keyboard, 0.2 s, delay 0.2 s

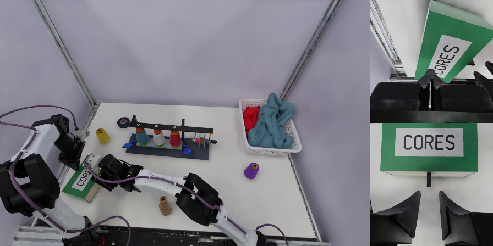R -341 774 313, -79 56 23, 28 1 96, 36. L -466 743 359, 0 100 2, 100 0 -2, 0. Camera 849, 0 77 63, 100 0 0

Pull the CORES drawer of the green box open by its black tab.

R> a5 f5 w3 L> f4
